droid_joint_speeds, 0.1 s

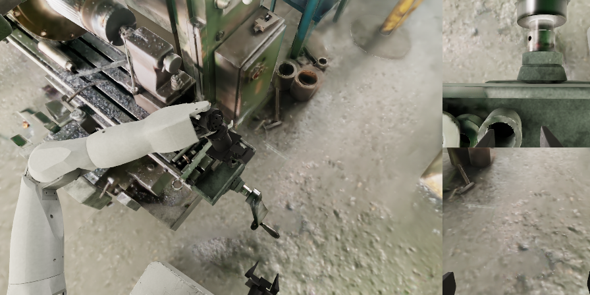R joints 31 -5 -4 126 -5 -27 -1, 441 -262 -367, 93 -3 -37, -2 -100 2, 89. L joints 105 37 -93 -81 36 36 80, 653 47 19, -5 -43 -90, -99 13 -1, 30. Torso joints -520. Base. Camera 383 -70 820, 33 20 -92, 52 -86 0

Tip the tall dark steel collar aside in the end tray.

[0.00, 0.00, 0.00, 0.00, 0.00, 0.00, 0.00, 0.01, -0.04, 0.01, -0.01, -0.02, 0.00, 0.00, -0.04, 0.65, 0.000, 0.000, 0.000, 0.00]
